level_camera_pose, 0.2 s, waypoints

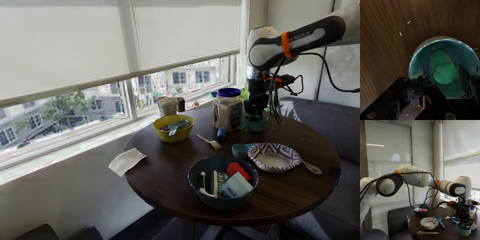R 286 358 822, 0 100 0, -80 0 -60, 42. Camera 412, -3 38 92, 100 8 0
R572589456500600500420500440042

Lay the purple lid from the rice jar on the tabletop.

R572589455500600500419500441042
